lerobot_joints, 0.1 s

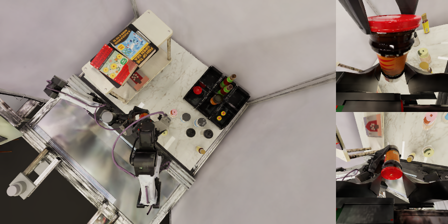R joints 39 67 102 -89 -8 48, 127 -136 337, 37 47 -80, 0 -86 -50, 66. L joints -80 80 44 36 -28 37, 170 -93 246, 61 -79 -2, -64 -48 -60, 64. Camera 200 -243 1024, 9 9 -99, 64 -77 -1
{"right_j1.pos": 38.6, "right_j2.pos": 67.0, "right_j3.pos": 101.7, "right_j4.pos": -89.1, "right_j5.pos": -7.7, "right_j6.pos": 47.9, "right_grip.pos": 76, "left_j1.pos": -80.3, "left_j2.pos": 80.4, "left_j3.pos": 43.6, "left_j4.pos": 36.4, "left_j5.pos": -28.1, "left_j6.pos": 37.2, "left_grip.pos": 74}

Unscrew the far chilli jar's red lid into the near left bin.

{"right_j1.pos": 44.3, "right_j2.pos": 69.3, "right_j3.pos": 105.1, "right_j4.pos": -89.8, "right_j5.pos": -4.6, "right_j6.pos": 24.8, "right_grip.pos": 58, "left_j1.pos": -80.0, "left_j2.pos": 80.1, "left_j3.pos": 43.5, "left_j4.pos": 36.4, "left_j5.pos": -26.9, "left_j6.pos": 37.2, "left_grip.pos": 54}
